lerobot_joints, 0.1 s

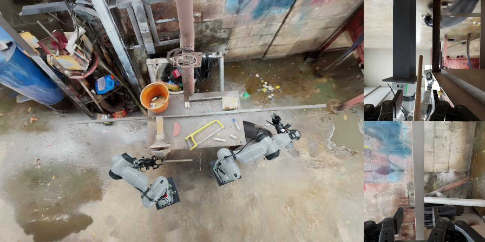R joints -86 69 -3 -77 94 98 -54, 289 -991 19, 99 -9 -12, -12 3 -99, 50. L joints 34 63 -2 -121 -43 101 1, 254 243 -89, -25 -96 -13, 97 -25 1, 50. Camera 4 -6 1889, 29 -5 -96, -34 -94 -6
{"right_j1.pos": -85.6, "right_j2.pos": 68.5, "right_j3.pos": -2.5, "right_j4.pos": -76.6, "right_j5.pos": 94.0, "right_j6.pos": 98.2, "right_j7.pos": -53.7, "right_grip.pos": 56, "left_j1.pos": 33.8, "left_j2.pos": 63.0, "left_j3.pos": -2.4, "left_j4.pos": -121.0, "left_j5.pos": -42.5, "left_j6.pos": 101.0, "left_j7.pos": 0.9, "left_grip.pos": 55}

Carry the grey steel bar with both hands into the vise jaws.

{"right_j1.pos": -87.4, "right_j2.pos": 73.7, "right_j3.pos": -1.0, "right_j4.pos": -70.3, "right_j5.pos": 95.1, "right_j6.pos": 94.9, "right_j7.pos": -53.9, "right_grip.pos": 56, "left_j1.pos": 33.7, "left_j2.pos": 60.7, "left_j3.pos": -1.3, "left_j4.pos": -123.0, "left_j5.pos": -42.2, "left_j6.pos": 102.8, "left_j7.pos": 1.4, "left_grip.pos": 56}
